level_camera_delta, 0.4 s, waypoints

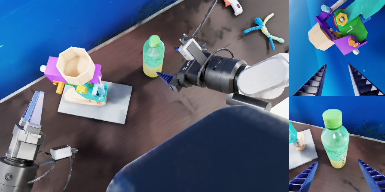R 71 753 338, -72 52 47, 56 3 83, 95. L -246 620 190, 29 -14 95, -52 81 28, 53. Camera 878, 0 96 29, 100 0 0

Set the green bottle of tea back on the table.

R514492490499500499501 L500500500500500500502
